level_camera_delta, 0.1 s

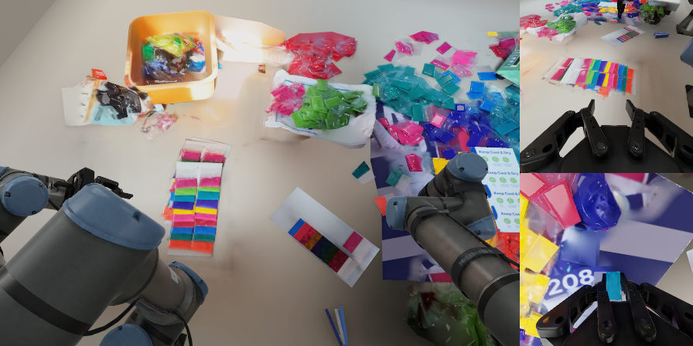R 470 981 379, 0 100 -1, -92 -1 -38, 29. L -359 876 361, 69 71 10, 15 0 -99, 64. Camera 996, 0 88 47, 100 0 0

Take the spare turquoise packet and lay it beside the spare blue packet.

R490462500502496502471 L507470501500501501501
